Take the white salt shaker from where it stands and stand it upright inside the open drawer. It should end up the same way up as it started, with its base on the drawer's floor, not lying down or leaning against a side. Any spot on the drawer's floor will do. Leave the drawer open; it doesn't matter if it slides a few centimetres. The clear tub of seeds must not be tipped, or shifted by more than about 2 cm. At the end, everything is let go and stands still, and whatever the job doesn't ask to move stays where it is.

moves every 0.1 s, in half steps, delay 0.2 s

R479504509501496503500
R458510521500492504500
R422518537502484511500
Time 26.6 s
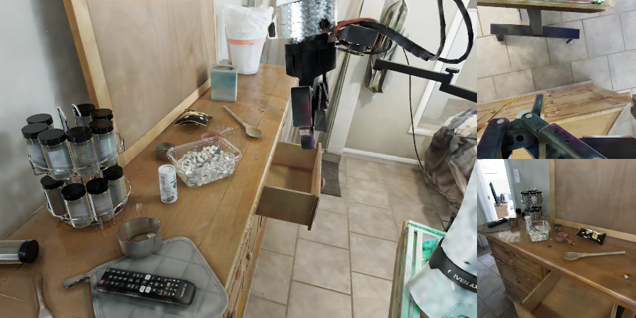C532 R539565367521596482456493410087e638487344

R393524552505478517500
R373530566505468521500
R362534573505462525500
R361534575507458528500
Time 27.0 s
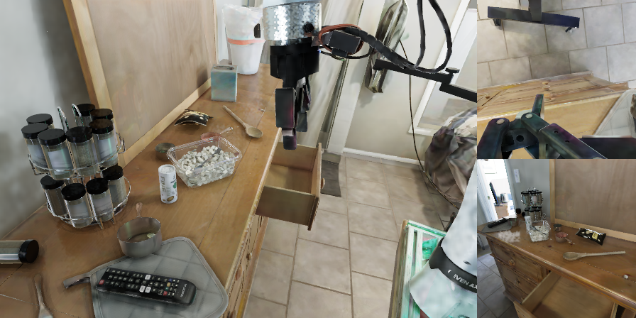C532 R529568370516598484463491408087e633486346

R364534573509456529500
R369536571509456529500
R371536567510456529500
R371540565510454529500
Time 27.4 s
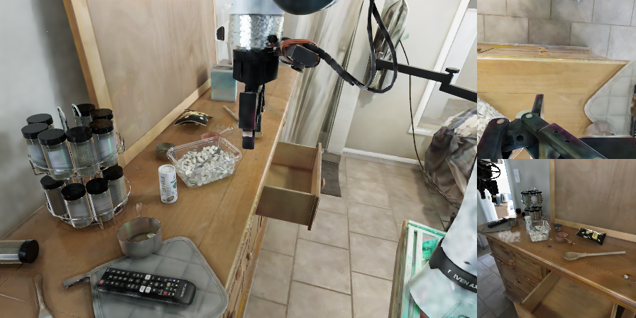C532 R510574380503599489483490402087e621486352

R371544565510454531500
R369552565509456529500
R366558563507458528500
R375560554504464525500
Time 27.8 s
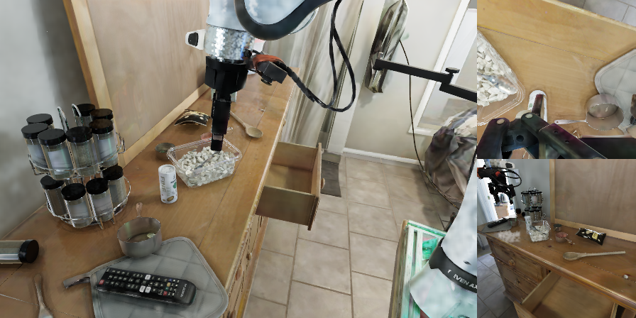C532 R492581389489599493506494400087e610487357

R386558548502470522500
R411548538501478515500
R429536529500486513500
R452516521499490508500
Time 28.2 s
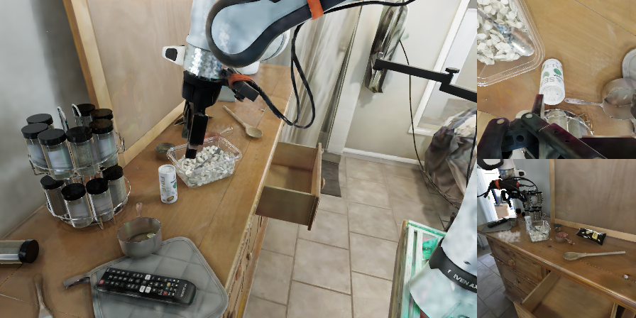C532 R477591397479598494523499403087e598490362

R469502514500494506500
R479494509500496506500
R485490507500498506500
R487492506
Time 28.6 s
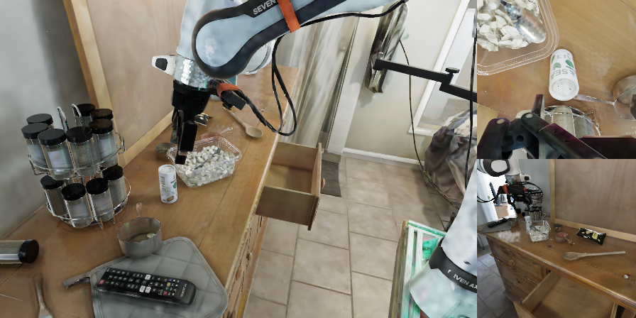C532 R471595399478597493527500404087e592493365

R490492505
R492494504
R494498504
hold
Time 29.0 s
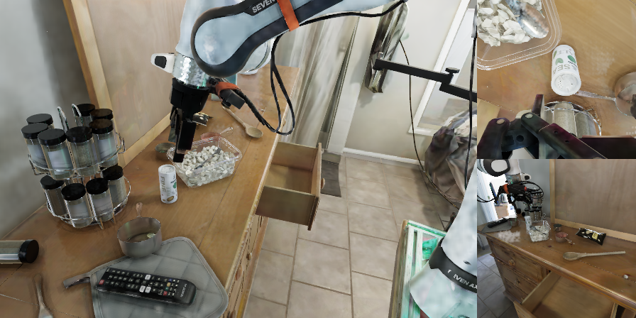C532 R470594399476597493528500404087e592493365

hold
hold
hold
hold
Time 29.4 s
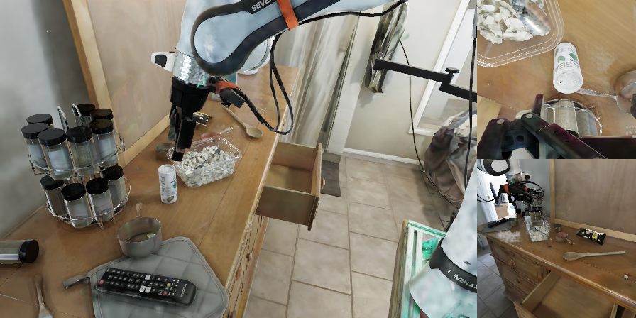C532 R469594400475597493528500404087e591494365

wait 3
R494520511
R487542523
R480570520
R475590516
R474588507
R477578500
R479556494
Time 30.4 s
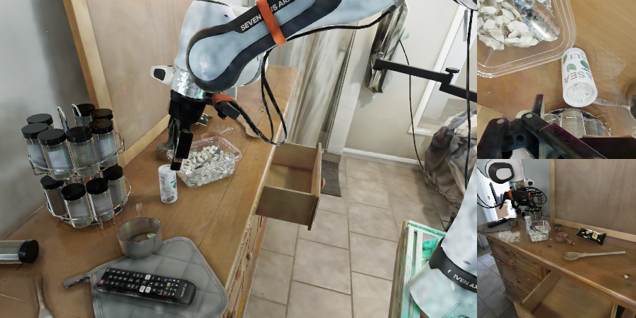C532 R467604403475597493528500404087e587496368

R482538491
R485522490
R487512489
R492506488500498500460
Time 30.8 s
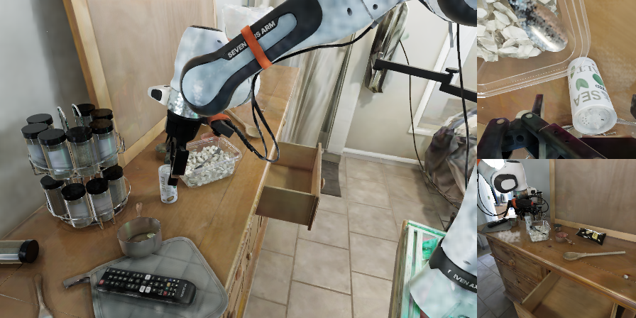C532 R465614404476597493527500404087e581500370

R493502489500498500460
R493500489500498500460
R495500490500498500460
R495500490500498500460
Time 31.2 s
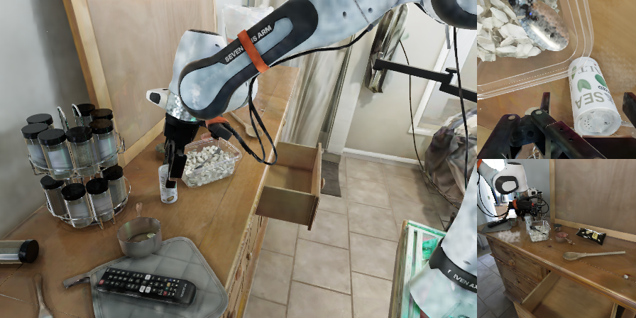C532 R464615403476597493528500404070e580501370

R497500490500500500460
R500500496500500500460
R501502498500500500460
R500500500500500500460
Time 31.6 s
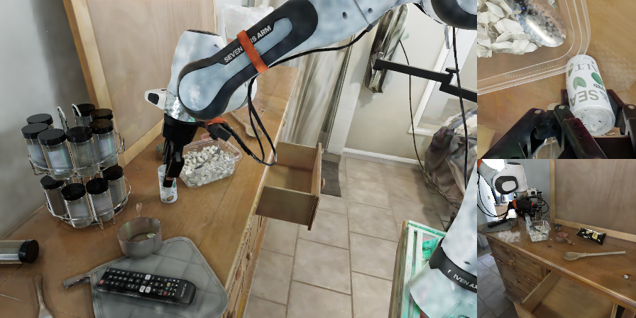C532 R463615402475597493528500404041e580501370

R500500500500500500460
R503478499
R503454497
R506418496
R512384492
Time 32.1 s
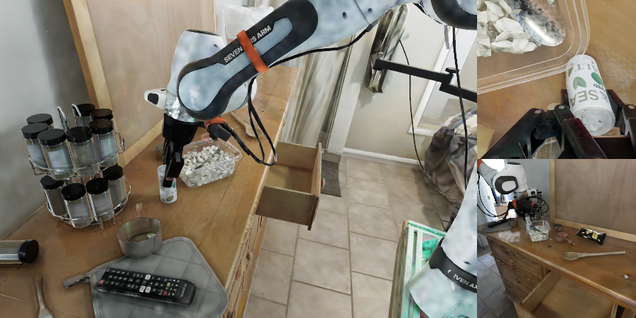C532 R463615402475597493528500404041e580501370

R536352501499502497490
R558334511500506496490
R602352542500512496490
R638378570500516496490
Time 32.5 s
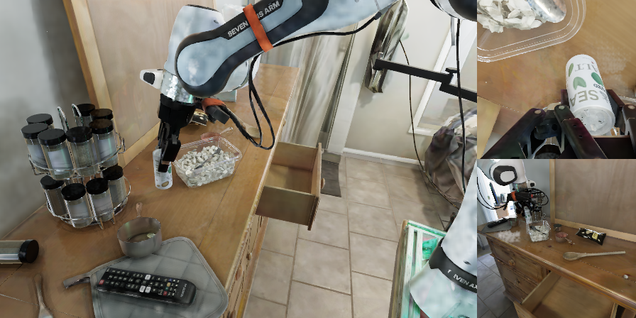C532 R462601402473596492530501405041e585498368

R667424592498522493490
R684460596498522493490
R689488594498522495490
R687500588497522497490
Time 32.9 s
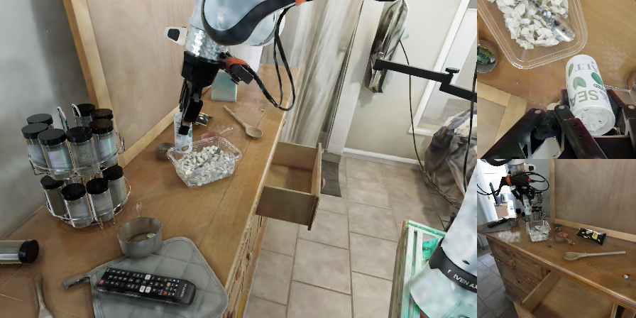C532 R476583414473596495522501402041e598491365

R683506587496524499490
R676506589498524499490
R667508590499524502490
R661512594499526502490
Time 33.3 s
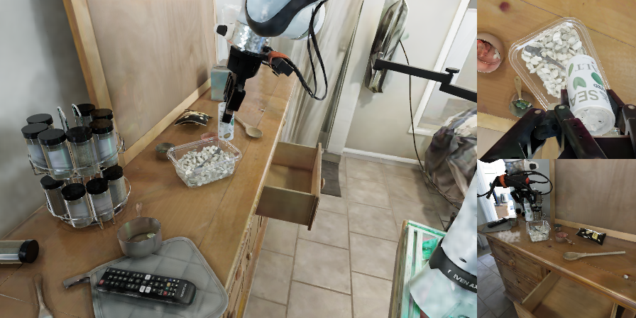C532 R501584431475597498509500400041e609488364

R654520597501526503490
R649524600501526503490
R641532603501524503490
R636538606501524503490
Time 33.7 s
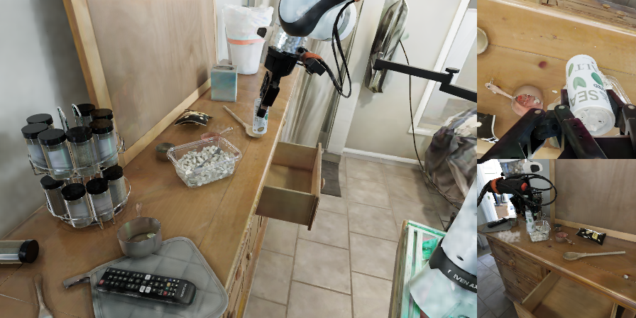C532 R524587449476597501496500400041e616487363

R625552610501522503490
R618566614501522503490
R602592610499518502490
R589614605500516500490
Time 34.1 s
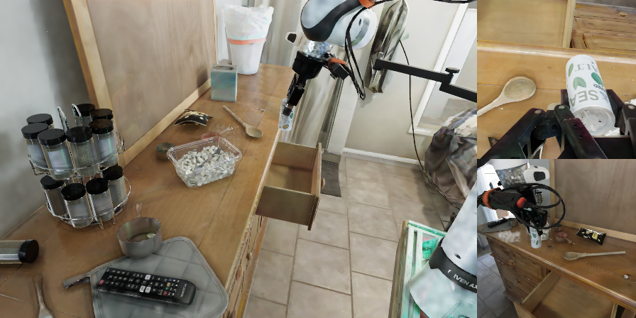C532 R545593466475597504483500401041e617487367

R569636596500512500490
R553654586501508498490
R536668571
R525676560
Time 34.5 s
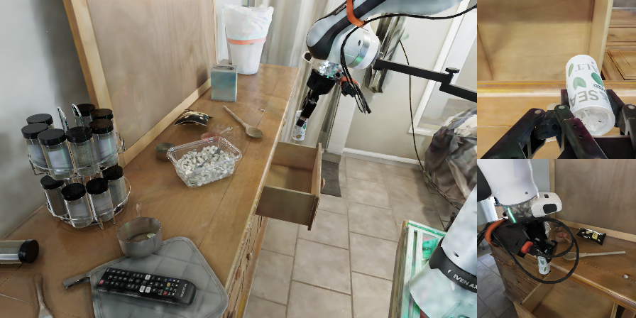C532 R559610480474596506474499403041e611491378

R509680546
R499680538
R491670531
R488660526
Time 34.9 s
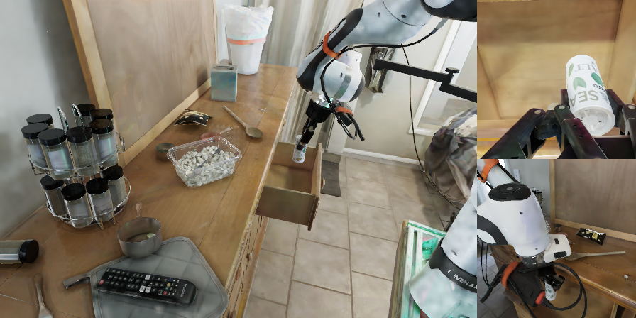C532 R563637486476597506473500404041e600501393

R487634523
R487612523
R490584522
R490566522
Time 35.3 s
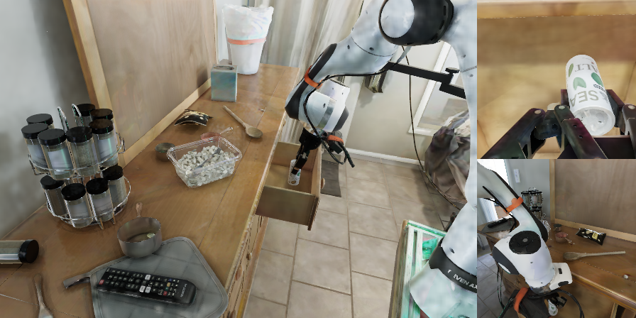C532 R563662487477597506473499404041e593515406

R490548520
R492536516
R493526514
R493520512
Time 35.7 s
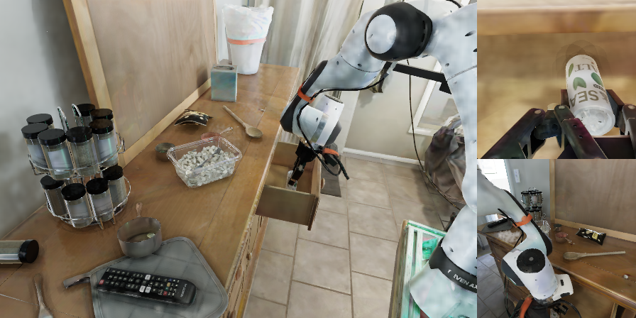C532 R562674488477597506473499404041e592523413

R494514511
R496512511
R497508509
R499508508
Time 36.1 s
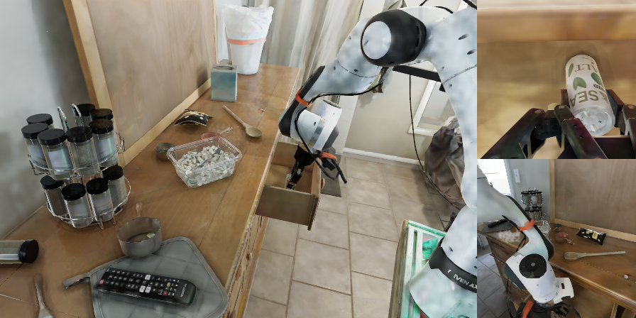C532 R561677489477597506473499404041e591526415

R500508506
R500508506
R500508504
R500508504
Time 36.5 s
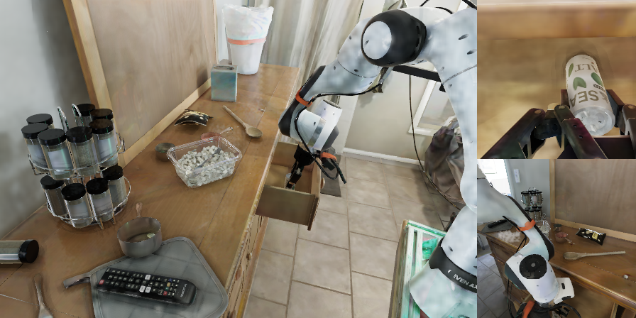C532 R561677489476597506473500404041e592526415

R500508504
R500508504
R500506504501500503540
R501506503501500503540
R501506503500500500540
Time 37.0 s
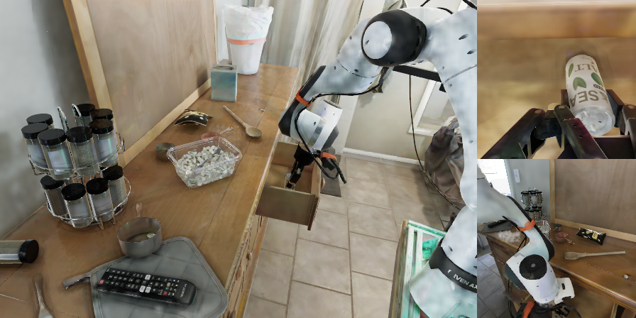C532 R561677490476597506473500404041e592527415

R501502503500500500539
R502470501500500500530
R505442498500498500522
R511406493500498500513
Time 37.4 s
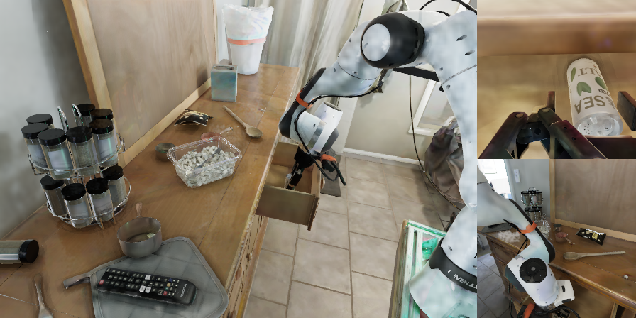C532 R561679490475597507473500404070e593528416

R519376488
R527354474
R530344460492500497500
R529356451490502498500
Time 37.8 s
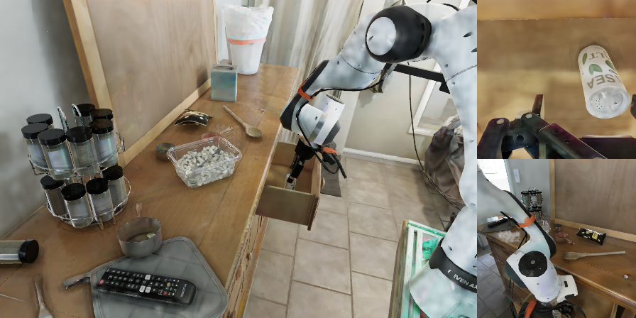C532 R561670494474596510474503404087e594523413

R526372446490502498500
R525402445491502497500
R524424447489502496500
R518452451489502496500
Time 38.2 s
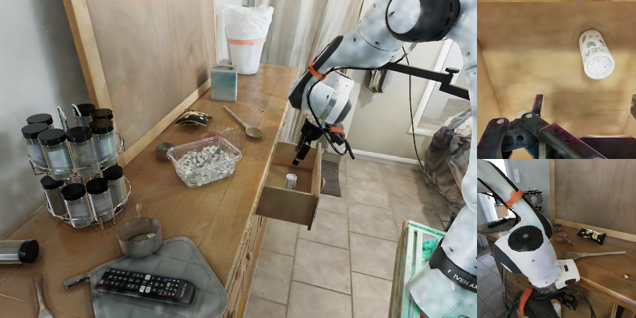C532 R564652495473596511474504403087e597512405

R515470454491502497500
R513482458491502497500
R513486460491502497500
R511484464491502497500
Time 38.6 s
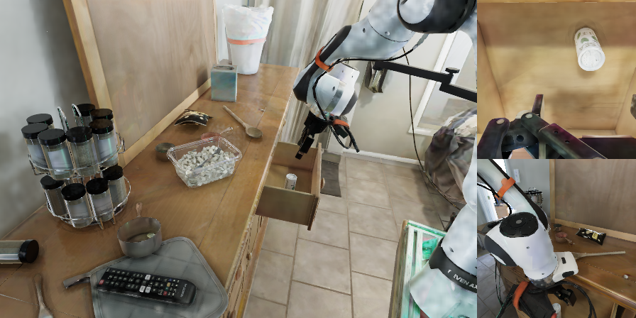C532 R565646493473596510475503403087e599507401

R511482466491502497500
R509482471492502497500
R506484479
R502490488
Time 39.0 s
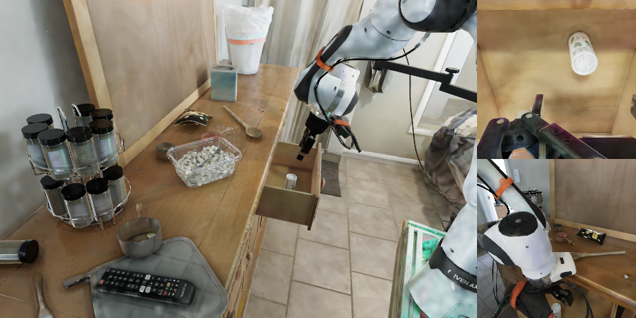C532 R566645491475596508475501403087e599506400

R502498494
hold
R500506504
R498506506
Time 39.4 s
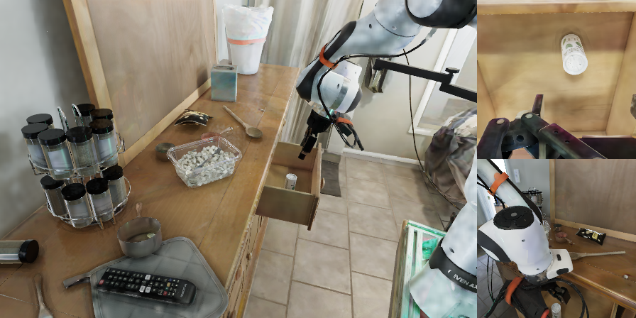C532 R566643488475597506474499404087e600504398

R498504506
R498504506
R498504506
R498504506
R498504506
R498504506
R498504506
R498504506
R498502506
R498502506
hold
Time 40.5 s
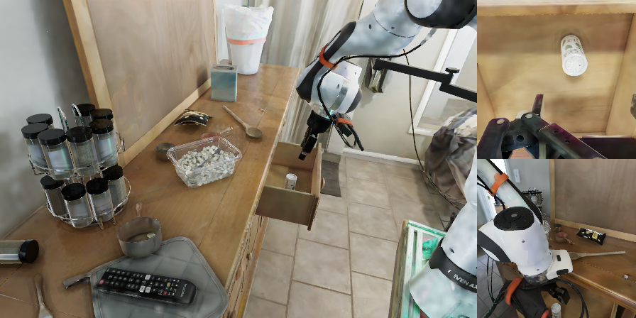C532 R566644488475597506474499403087e600504398

hold
hold
hold
hold
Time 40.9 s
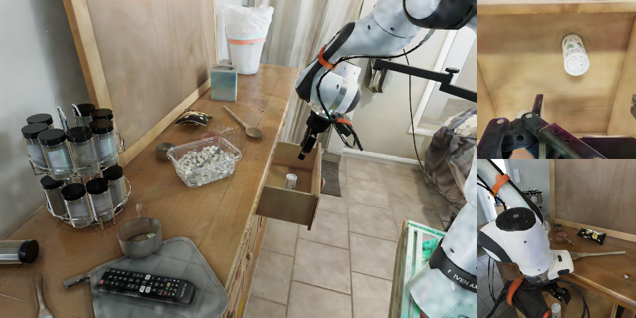C532 R566644489475597506474499403087e600505399

hold
hold
hold
hold
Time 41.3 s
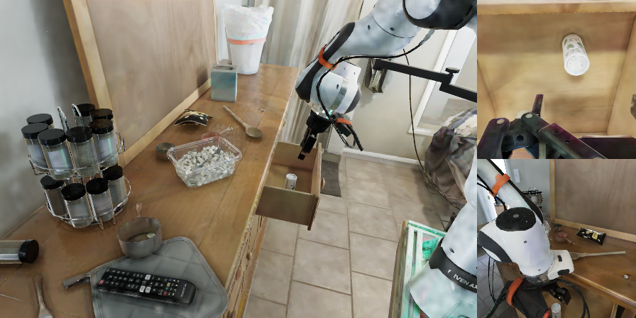C532 R566644489475597506474499403087e600505399

hold
hold
hold
hold
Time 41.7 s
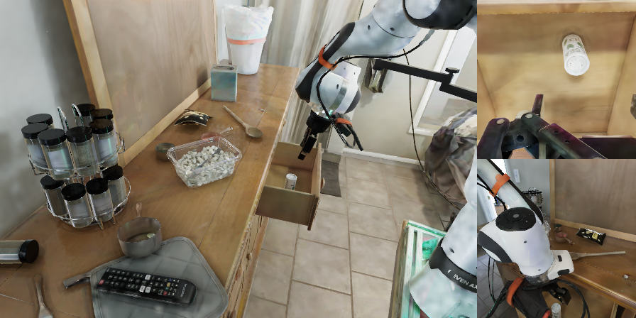C532 R566644489475597506474499403087e600505399

hold
hold
hold
hold
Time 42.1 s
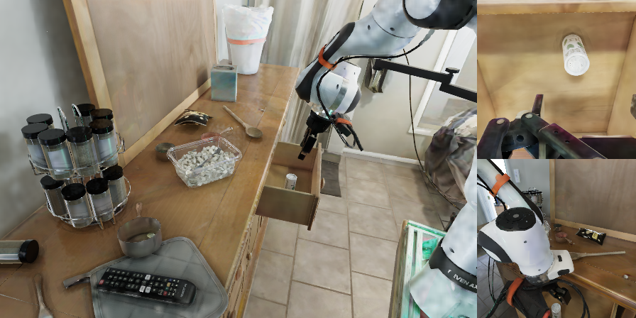C532 R566644489475597506474499403087e600505399

done
